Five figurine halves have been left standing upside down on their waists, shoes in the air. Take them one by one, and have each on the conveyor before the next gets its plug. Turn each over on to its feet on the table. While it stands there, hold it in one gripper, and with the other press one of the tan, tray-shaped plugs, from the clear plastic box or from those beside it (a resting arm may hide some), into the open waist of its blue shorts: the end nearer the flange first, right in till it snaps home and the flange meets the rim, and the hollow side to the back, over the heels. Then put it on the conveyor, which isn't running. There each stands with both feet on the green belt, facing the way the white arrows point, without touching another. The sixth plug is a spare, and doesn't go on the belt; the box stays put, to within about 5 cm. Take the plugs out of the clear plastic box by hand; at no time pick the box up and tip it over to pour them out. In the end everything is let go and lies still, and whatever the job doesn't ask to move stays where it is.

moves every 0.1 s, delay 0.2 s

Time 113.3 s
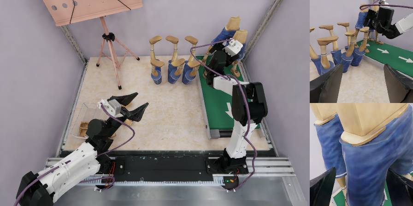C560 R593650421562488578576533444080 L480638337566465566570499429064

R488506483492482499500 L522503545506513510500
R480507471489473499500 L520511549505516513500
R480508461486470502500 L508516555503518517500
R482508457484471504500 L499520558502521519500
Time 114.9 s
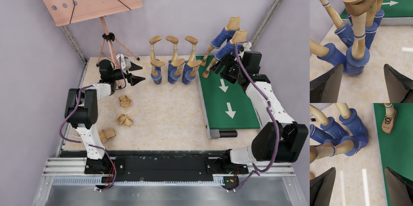C560 R573656386477551583584553490080 L477663394596500529529518406064

R468495424464482529500 L501495503
R469492426462484531500 L501498502
R473492430458488533500
R475493432454490534500
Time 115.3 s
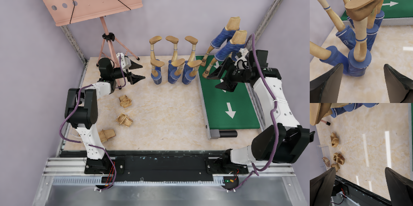C560 R562652366444562555567573485080 L478661395596500527527520406064

R479493442456493531500
R482490452460495527500
R489492467472496519500
R494495478482497513500
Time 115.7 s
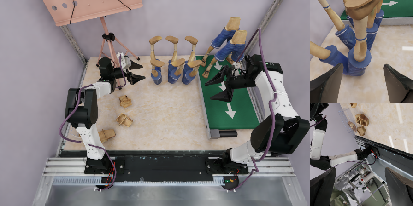C560 R554650350420556524542579456080 L478662395596500527527520406064

R499497485491497507500
R501499489497498503500
R503501491
R504502493
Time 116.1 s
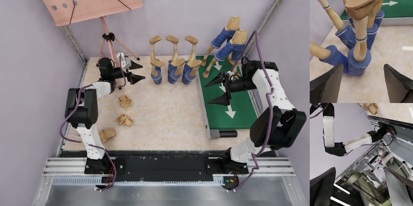C560 R551648345413547512532575442080 L478662395596500527527520406064

R504503493
R504503493
R503503493
R502503494
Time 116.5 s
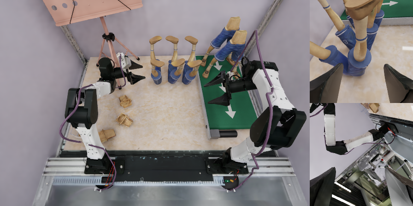C560 R551647345412546512531575441080 L478662395596500527527520406064

R501503496
R501503497
R501503498
R501503498
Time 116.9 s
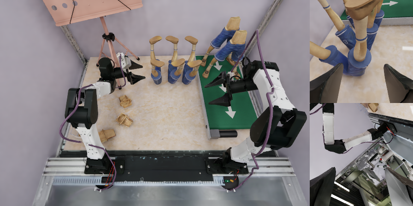C560 R551647344412546511532575442080 L478662395596500527527520406064

R500503498
R500503499
hold
hold
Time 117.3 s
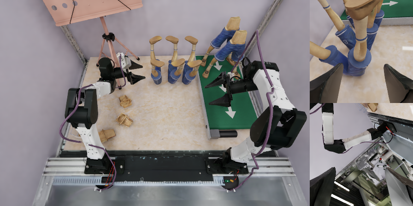C560 R552648343412546511532575442080 L478662395596500527527520406064

hold
hold
hold
hold
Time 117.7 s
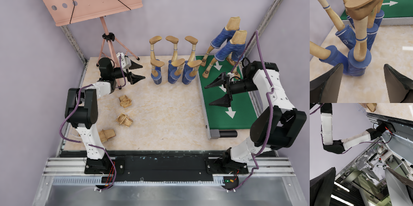C560 R552648343412547511533574442080 L478662395596500527527520406064

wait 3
L504501502500499500500
L507501505500498500500
L515500507
L522500509
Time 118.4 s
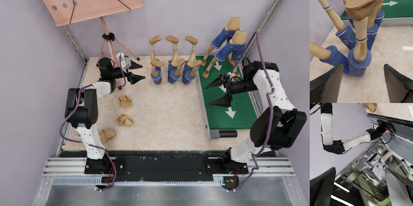C560 R552648343412547511533575442080 L478662395596500527527520406064

L528501509
L529503509
L526504509498498500500
L524505509497497500500
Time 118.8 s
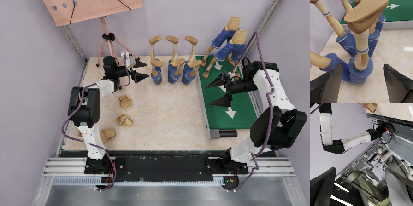C560 R552648343412547511533575442080 L484661397596499526526522406064

L518505508497498500500
L514505506497498501500
L508505504497498501500
L503505503497498501500
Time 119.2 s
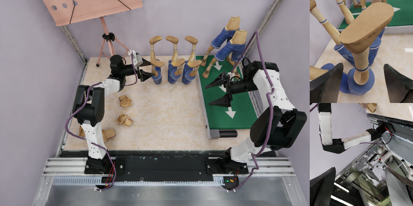C560 R552648343412547511533575442080 L492660399597498526526523406064

L501505502497498501500
L501505502497498501500
L501505502498498501500
L501504502
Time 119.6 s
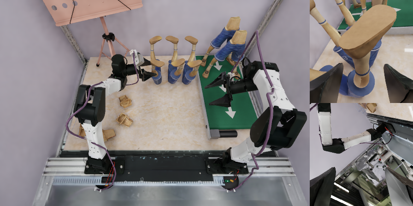C560 R552648343412547511533575442080 L493661399596499526526522406064

L501503501
L501503501
L500501500
hold
